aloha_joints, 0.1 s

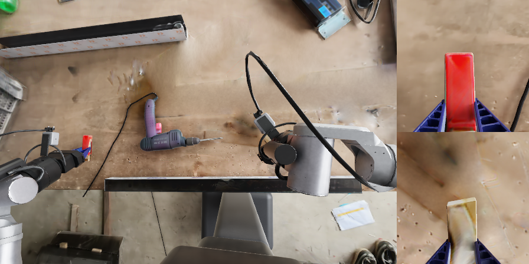R joints -80 -60 73 -124 -77 79 -40, 305 -123 48, 12 8 -99, 57 -82 0, 25. L joints 33 73 32 -98 85 60 102, 282 570 51, 43 1 -90, 1 -100 -1, 29. Camera 305 4 703, 6 18 -98, 1 -98 -18
[0.582, 1.276, 0.563, -1.709, 1.480, 1.039, 1.785, 0.28, -1.392, -1.039, 1.272, -2.162, -1.343, 1.378, -0.700, 0.24]

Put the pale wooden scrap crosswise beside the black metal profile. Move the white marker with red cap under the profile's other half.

[0.614, 1.249, 0.595, -1.693, 1.495, 1.045, 1.832, 0.00, -1.391, -1.013, 1.275, -2.186, -1.329, 1.396, -0.576, 0.00]
